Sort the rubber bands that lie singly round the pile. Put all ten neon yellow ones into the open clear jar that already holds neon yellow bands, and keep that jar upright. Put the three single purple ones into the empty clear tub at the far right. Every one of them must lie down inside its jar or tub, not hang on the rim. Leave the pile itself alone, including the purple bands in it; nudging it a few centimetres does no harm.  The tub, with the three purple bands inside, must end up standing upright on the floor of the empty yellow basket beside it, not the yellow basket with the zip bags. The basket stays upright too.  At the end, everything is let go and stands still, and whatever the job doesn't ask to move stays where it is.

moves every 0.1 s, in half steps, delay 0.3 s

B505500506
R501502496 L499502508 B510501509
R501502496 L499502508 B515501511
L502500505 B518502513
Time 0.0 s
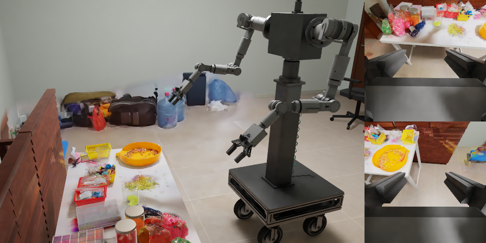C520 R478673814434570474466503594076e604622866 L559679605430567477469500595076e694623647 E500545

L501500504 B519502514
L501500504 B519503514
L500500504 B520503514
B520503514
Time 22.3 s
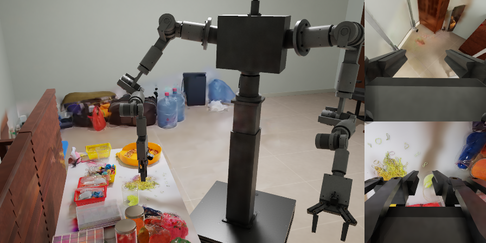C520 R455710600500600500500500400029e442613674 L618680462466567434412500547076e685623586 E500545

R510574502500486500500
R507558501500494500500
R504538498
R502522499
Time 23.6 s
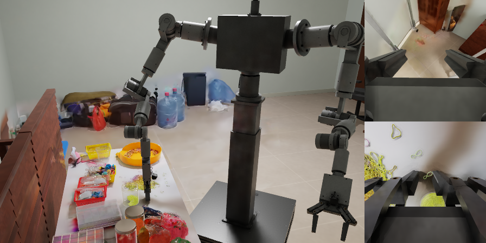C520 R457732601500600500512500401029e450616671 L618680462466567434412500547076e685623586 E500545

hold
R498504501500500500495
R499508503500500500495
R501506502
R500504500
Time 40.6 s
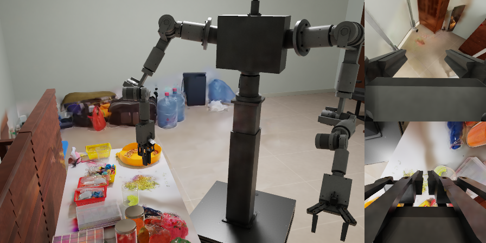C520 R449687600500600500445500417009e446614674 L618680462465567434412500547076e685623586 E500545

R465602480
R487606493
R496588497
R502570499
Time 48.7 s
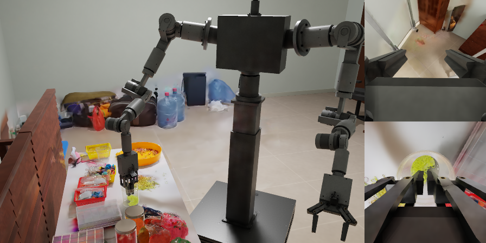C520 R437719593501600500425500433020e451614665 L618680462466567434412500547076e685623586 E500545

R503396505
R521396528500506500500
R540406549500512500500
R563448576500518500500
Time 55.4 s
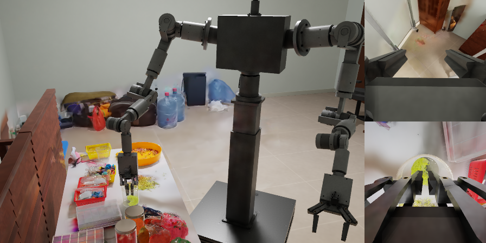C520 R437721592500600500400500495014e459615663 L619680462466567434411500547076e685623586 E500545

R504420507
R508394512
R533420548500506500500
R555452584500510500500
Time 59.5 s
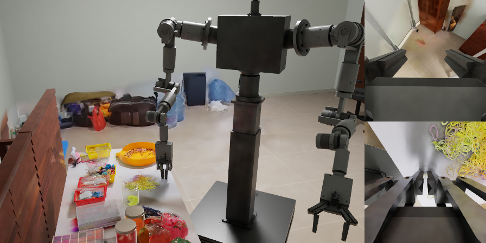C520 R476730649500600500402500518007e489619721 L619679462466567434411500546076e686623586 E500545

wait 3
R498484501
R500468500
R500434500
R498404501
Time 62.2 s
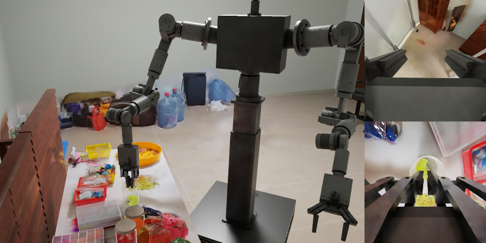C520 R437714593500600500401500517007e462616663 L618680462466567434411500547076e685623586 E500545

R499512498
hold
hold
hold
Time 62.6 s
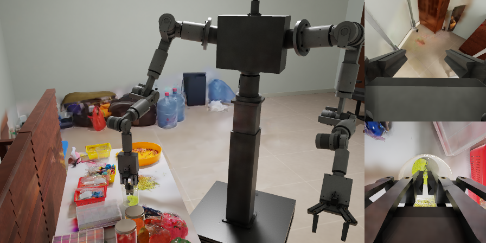C520 R437721593500600500401500517007e461616662 L618680462466567434412500547076e685623586 E500545

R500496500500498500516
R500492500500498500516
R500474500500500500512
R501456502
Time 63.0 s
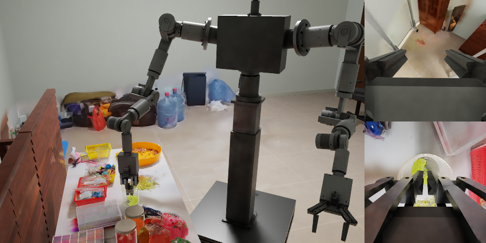C520 R437720593500600500401500516015e461616662 L618680462466567434412500547076e685623586 E500545

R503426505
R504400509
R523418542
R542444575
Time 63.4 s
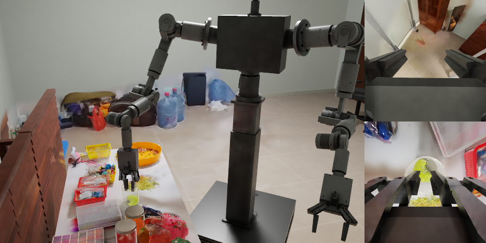C520 R437710593500600500401500516021e462617665 L618680462466567434411500547076e686623586 E500545

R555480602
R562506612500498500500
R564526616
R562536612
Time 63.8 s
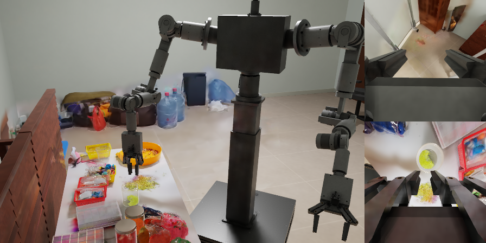C520 R446697609499600499401499516021e467620681 L619680462466567434411500546076e686623587 E500545

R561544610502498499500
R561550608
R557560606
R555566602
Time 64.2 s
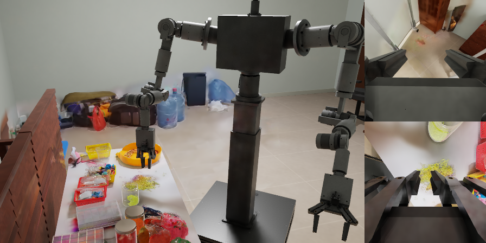C520 R459705632499600500401499514021e477622705 L619680462466567434411500546076e686623587 E500545

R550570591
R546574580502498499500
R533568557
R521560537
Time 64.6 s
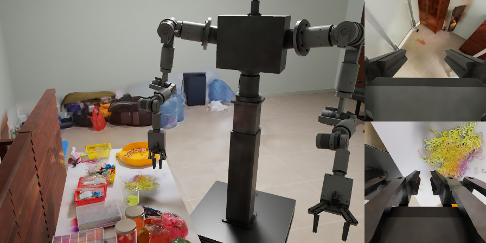C520 R471719652499600499401500514021e485618723 L619680462466567434411500546076e686623587 E500545

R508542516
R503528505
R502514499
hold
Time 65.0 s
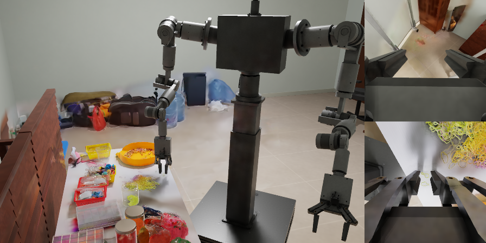C520 R474730659500600500401500513021e488616728 L619680462466567434411500546076e686623586 E500545

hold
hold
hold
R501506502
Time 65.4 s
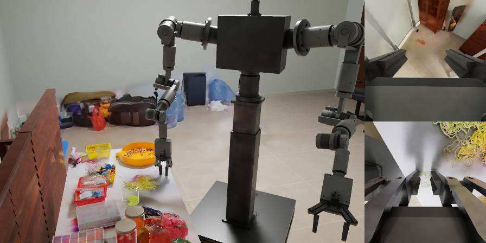C520 R475731659500600500401500513021e489617728 L619680462466567434411500546076e686623586 E500545

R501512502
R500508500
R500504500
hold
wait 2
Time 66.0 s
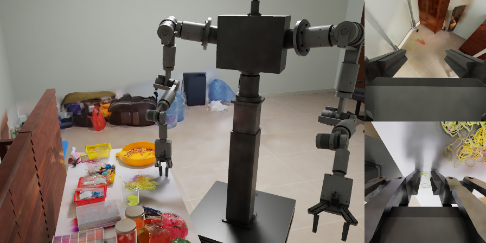C520 R475733660500600500401500514021e489617728 L619680462466567434411500546076e686623586 E500545

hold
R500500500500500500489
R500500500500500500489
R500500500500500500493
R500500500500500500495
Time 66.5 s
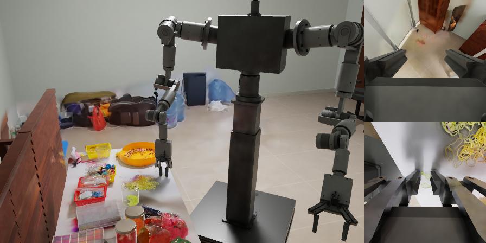C520 R475733660500600500401500514018e489617728 L619680462466567434411500546076e686623586 E500545

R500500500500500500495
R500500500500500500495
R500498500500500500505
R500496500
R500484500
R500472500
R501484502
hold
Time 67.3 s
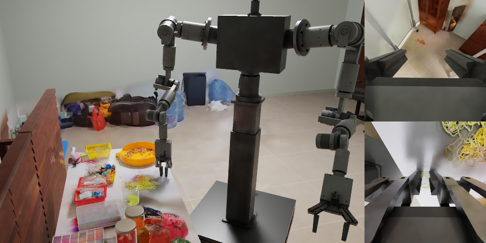C520 R475731659500600500401500513016e489617728 L619680462466567434411500546076e686623586 E500545

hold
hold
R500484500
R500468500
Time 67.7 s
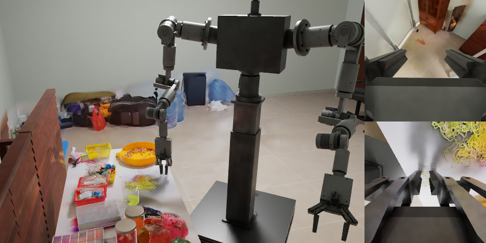C520 R475729659500600500401500513016e489616729 L619680462466567434411500546076e686623586 E500545

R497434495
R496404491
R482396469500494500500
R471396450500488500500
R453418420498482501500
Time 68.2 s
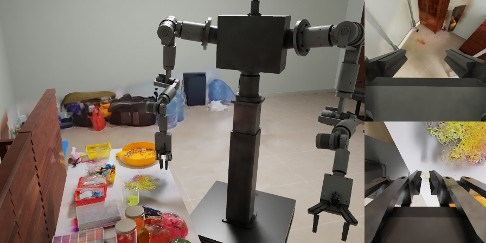C520 R475713657500600501401500512016e486617727 L619680462466567434411500546076e685623586 E500545

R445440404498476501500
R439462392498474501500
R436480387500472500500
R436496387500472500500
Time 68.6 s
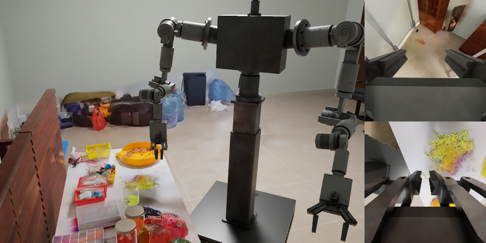C520 R466697644500600500400500499016e478620716 L618680462466567434412500547076e685623586 E500545

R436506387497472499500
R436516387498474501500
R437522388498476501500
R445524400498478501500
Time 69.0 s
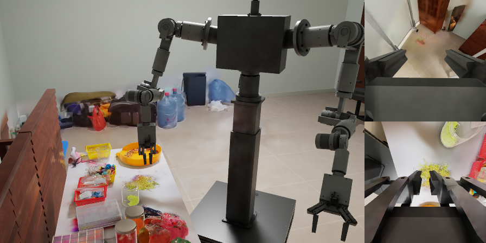C520 R451697617500600500403500475016e463621690 L618680462466567434412500547076e685623586 E500545

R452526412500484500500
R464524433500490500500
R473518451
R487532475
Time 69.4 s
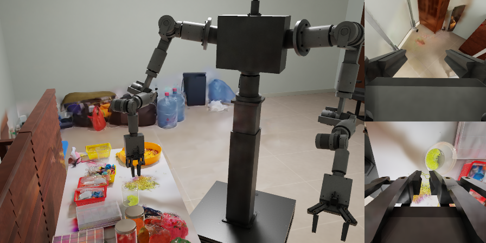C520 R441703599500600500408500461016e456618674 L618680462466567434412500547076e685623586 E500545

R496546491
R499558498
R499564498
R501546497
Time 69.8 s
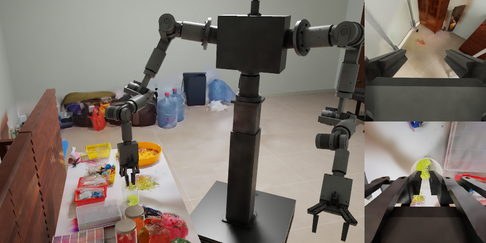C520 R437711593500600500408500460016e455615665 L618680462466567434412500547076e685623586 E500545

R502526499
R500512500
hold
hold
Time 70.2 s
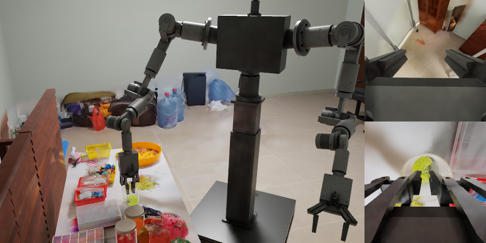C520 R437720593500600500408500460016e455615664 L618680462466567434412500547076e685623586 E500545

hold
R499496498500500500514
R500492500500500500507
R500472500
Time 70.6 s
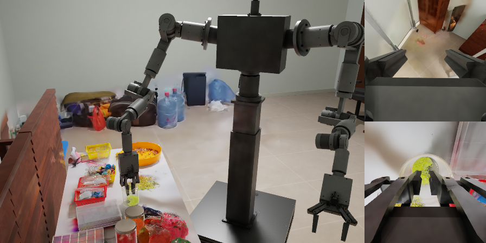C520 R437720593500600500408500460016e456615664 L618680462466567434412500547076e685623586 E500545

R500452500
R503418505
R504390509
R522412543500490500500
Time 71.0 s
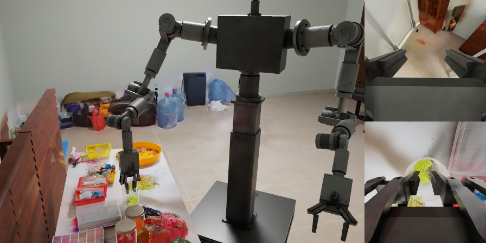C520 R438712592500600500409500460023e455615666 L618680462466567434412500547076e685623586 E500545

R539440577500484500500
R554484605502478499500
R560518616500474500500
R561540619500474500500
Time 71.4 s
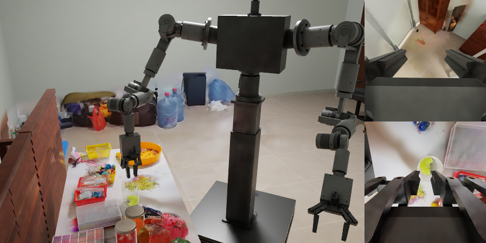C520 R443695600500600500411500454023e454617676 L619680462466567434411500546076e686623587 E500545

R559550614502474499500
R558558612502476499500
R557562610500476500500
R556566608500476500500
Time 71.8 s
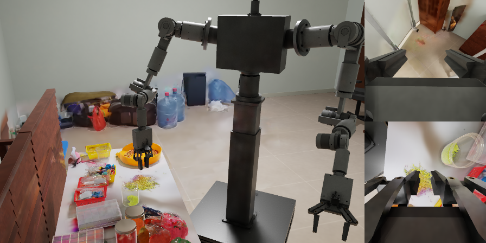C520 R455702625499600500423499437023e457619699 L619680462466567434411500546076e686623587 E500545

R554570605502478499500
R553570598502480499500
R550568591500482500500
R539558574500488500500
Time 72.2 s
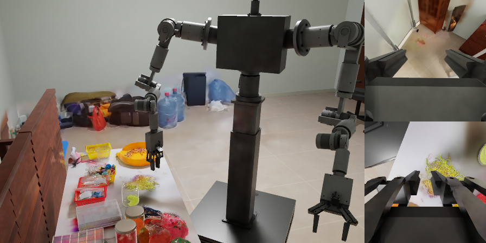C520 R467716647500600499436499424023e462617721 L619680462466567434411500546076e686623587 E500545

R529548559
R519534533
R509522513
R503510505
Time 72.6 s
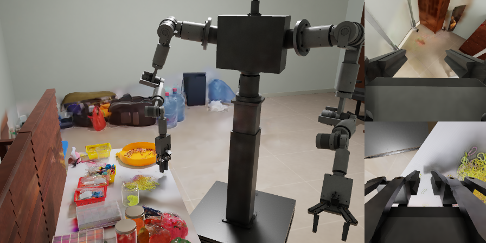C520 R476728663500600499443499418023e466614733 L619680462466567434411500546076e686623586 E500545

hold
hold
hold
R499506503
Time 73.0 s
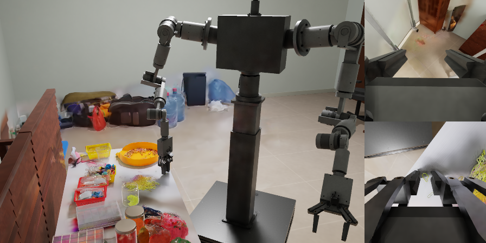C520 R477731665500600500443500418023e468613734 L619680462466567434411500546076e686623586 E500545

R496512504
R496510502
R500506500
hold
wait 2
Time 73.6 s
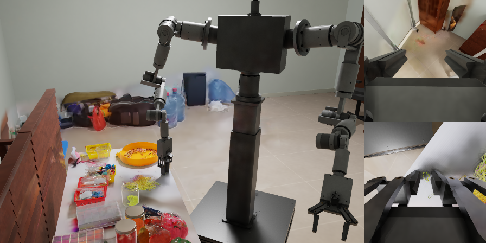C520 R476733666500600500443500418023e468613734 L619680462466567434411500546076e686623586 E500545

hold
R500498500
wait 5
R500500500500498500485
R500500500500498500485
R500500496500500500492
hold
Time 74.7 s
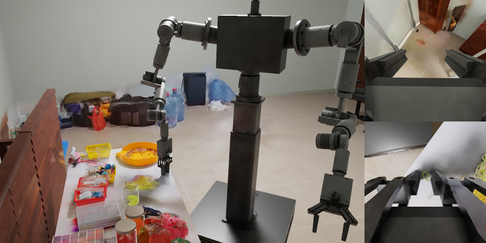C520 R477733666500600500443500418015e468613734 L619680462466567434411500546076e686623586 E500545

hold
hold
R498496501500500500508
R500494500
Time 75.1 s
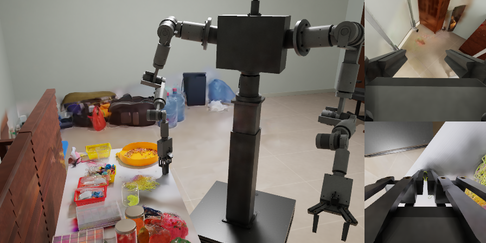C520 R477733666500600500443500418007e467613734 L619680462466567434411500546076e686623586 E500545

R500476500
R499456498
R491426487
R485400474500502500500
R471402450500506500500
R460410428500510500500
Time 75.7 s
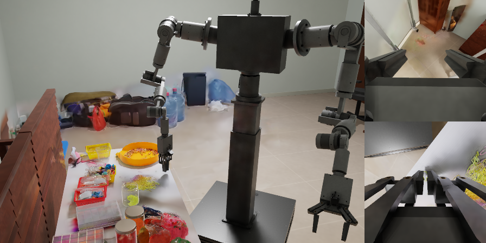C520 R477723665500600500443500418007e466613734 L619680462466567434411500546076e686623586 E500545

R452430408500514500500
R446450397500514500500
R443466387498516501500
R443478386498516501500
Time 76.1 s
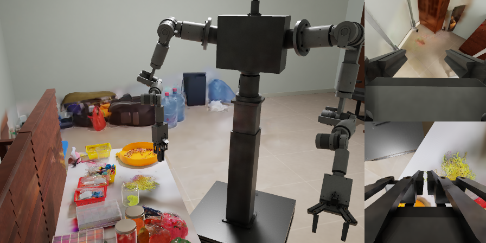C520 R469704650500600500437500422007e461615725 L618680462466567434412500547076e685623586 E500545

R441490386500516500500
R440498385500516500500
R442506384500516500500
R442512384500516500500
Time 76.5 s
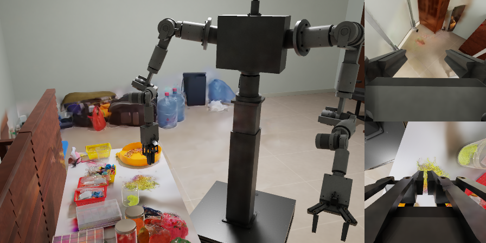C520 R456699627501600500428500430007e456619701 L618680462466567434412500547076e685623586 E500545

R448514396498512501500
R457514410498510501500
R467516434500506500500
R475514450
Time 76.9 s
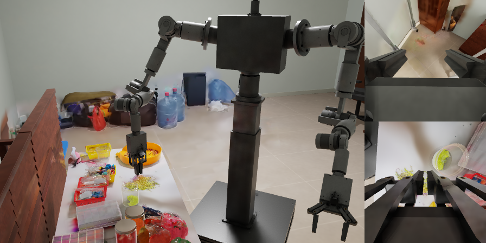C520 R443702603500600499421500439007e453617679 L618680462466567434412500547076e685623586 E500545

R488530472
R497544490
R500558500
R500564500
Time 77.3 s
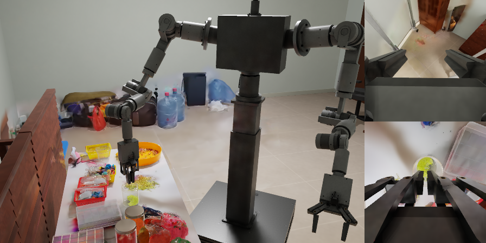C520 R437706592500600499419499441007e452615667 L618680462466567434411500547076e685623586 E500545

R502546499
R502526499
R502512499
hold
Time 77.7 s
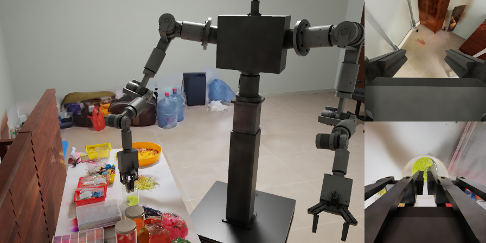C520 R437719593500600500419500441007e453614665 L619680462466567434411500547076e686623586 E500545

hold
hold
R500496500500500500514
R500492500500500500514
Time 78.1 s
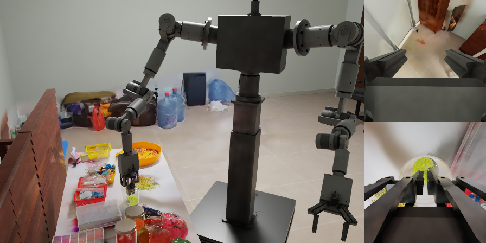C520 R437720592500600500419500441007e454614664 L619680462466567434411500547076e686623586 E500545

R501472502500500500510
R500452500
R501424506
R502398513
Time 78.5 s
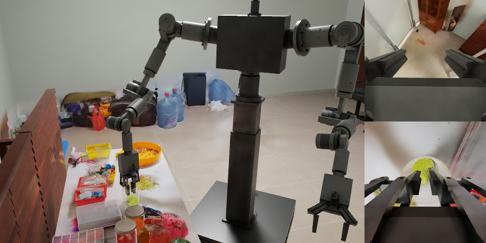C520 R438717592500600500419500441019e453615665 L619680462466567434411500547076e686623586 E500545

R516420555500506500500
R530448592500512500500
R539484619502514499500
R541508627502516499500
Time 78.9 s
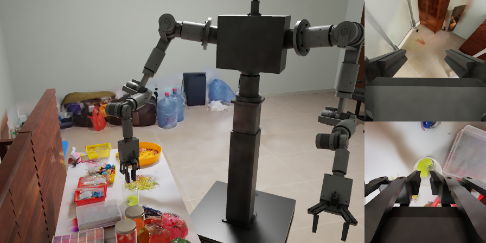C520 R439699596499600498418498443019e452616673 L619680462466567434411500546076e686623586 E500545

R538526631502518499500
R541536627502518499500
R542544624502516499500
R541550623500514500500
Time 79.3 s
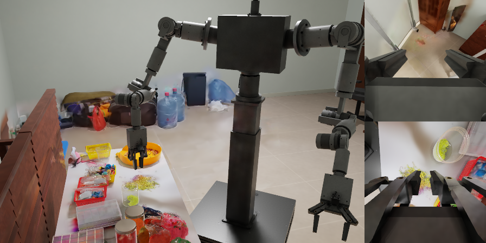C520 R447699622499600500412499453019e457619696 L619680462466567434411500546076e686623587 E500545

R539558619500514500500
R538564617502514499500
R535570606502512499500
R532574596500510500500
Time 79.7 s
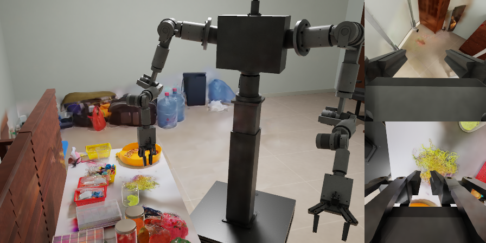C520 R457711651500600499406500465019e468616724 L619680462466567434411500546076e686623587 E500545

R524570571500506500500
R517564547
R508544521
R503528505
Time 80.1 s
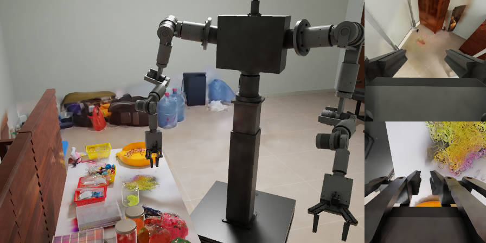C520 R462726669500600500404500471019e475612737 L618680462466567434412500547076e686623586 E500545

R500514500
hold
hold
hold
